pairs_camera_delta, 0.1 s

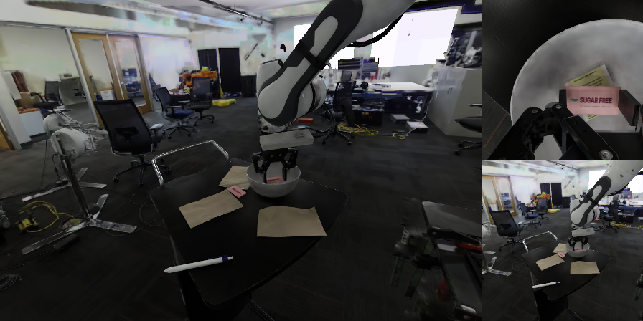R 107 58 720, 9 90 43, -98 14 -10, 60. Camera 401, -5 -91 -42

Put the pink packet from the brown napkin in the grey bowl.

position x=-6 y=+10 z=+6 rotation rx=-0.9 ry=-0.9 rz=+1.8 grip=-16
